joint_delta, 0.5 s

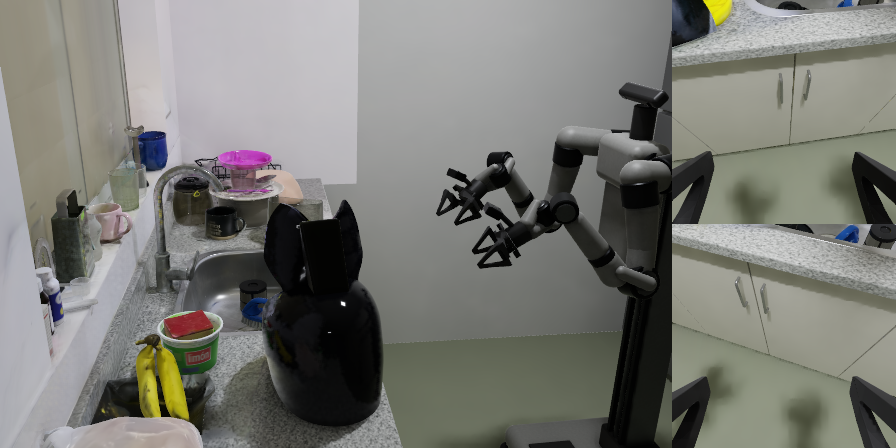R joints -1 10 -5 -146 35 89 19, 530 -101 177, 76 25 -60, 31 -95 -1, 89. L joints 4 15 6 -149 30 84 10, 532 180 167, 81 -14 -57, -18 -98 -1, 89. Torso joints 652. Base. Camera 1096 1667 821, -12 -93 -34, -99 13 0

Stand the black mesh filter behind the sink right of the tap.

L500500500500500500500499 B524498500
